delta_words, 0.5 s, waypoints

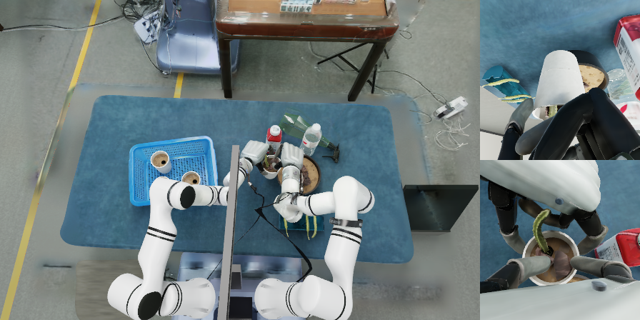R 117 1133 461, -54 83 16, 27 0 96, 24, tips -5 99 115, -19 117 147, -21 81 87, -36 80 73, -52 81 66. L 89 1157 455, 59 79 -17, 28 0 96, 70, tips 4 79 136, 17 140 148, 23 71 93, 31 80 72, 46 87 62. Camera 1314, -1 93 38, 100 2 0

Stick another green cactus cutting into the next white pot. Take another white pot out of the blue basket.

R right 52 up 2 near 38 tipnear 8 cw 8 tipright 5 open 7t500500499i500499500 L left 86 up 38 near 41 cw 6 tipright 1 close 25t500499501i500499500
